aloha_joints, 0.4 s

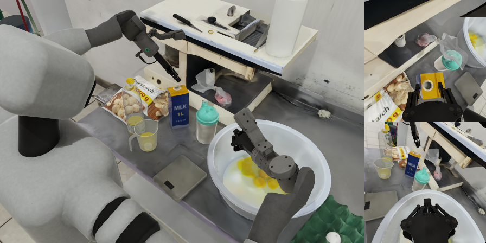R joints 11 47 0 -104 18 15 60, 474 -188 273, 50 78 -37, 85 -38 36, 0. L joints -89 40 86 -62 -79 59 -26, 613 171 242, 35 -49 -80, -58 -78 22, 46. Camera -102 -432 932, 55 44 -71, 63 -78 0
[-1.558, 0.700, 1.496, -1.088, -1.383, 1.024, -0.456, 0.63, 0.186, 0.825, 0.001, -1.808, 0.307, 0.255, 1.048, 0.00]

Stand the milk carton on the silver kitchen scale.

[-1.513, 0.705, 1.487, -1.112, -1.407, 0.995, -0.400, 0.64, 0.186, 0.825, 0.001, -1.808, 0.307, 0.255, 1.048, 0.00]
